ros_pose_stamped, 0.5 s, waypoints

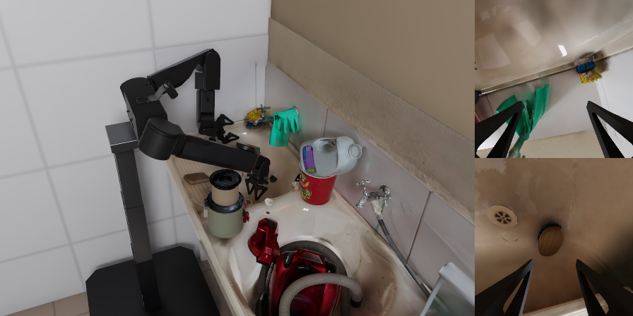R 439 -45 123, -33 -21 -92, 9 -98 19, 67. L 450 226 331, 94 0 -34, 10 95 29, 99. Camera -212 -1445 1393, 31 76 -56, 93 -38 0
right_pose: {position: {x: 0.4386, y: -0.0446, z: 0.1229}, orientation: {x: 0.980, y: 0.030, z: -0.170, w: 0.103}}
right_gripper: {position: 0.0672}
left_pose: {position: {x: 0.4497, y: 0.2264, z: 0.3306}, orientation: {x: 0.127, y: 0.808, z: 0.089, w: 0.569}}
left_gripper: {position: 0.0992}

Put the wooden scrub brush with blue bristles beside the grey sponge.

right_pose: {position: {x: 0.4127, y: -0.0519, z: 0.0874}, orientation: {x: 0.968, y: -0.050, z: -0.227, w: 0.090}}
right_gripper: {position: 0.0964}
left_pose: {position: {x: 0.4485, y: 0.2264, z: 0.3286}, orientation: {x: 0.127, y: 0.808, z: 0.089, w: 0.569}}
